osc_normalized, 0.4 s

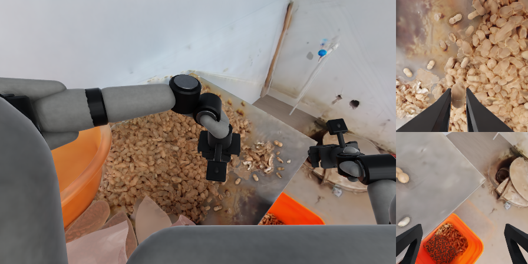R 472 -367 88, 72 -12 -69, 1 -98 18, 89. L 380 4 161, -1 -3 -100, 15 99 -3, 15. Base. Camera 64 58 616, 69 0 -72, 0 -100 -1

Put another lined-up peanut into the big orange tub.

[0.000, 0.000, 0.000, 0.000, 0.000, 0.000, -0.98, -0.025, 0.503, 0.348, 0.035, 0.024, 0.691, 0.71, 0.000, 0.000, 0.000]
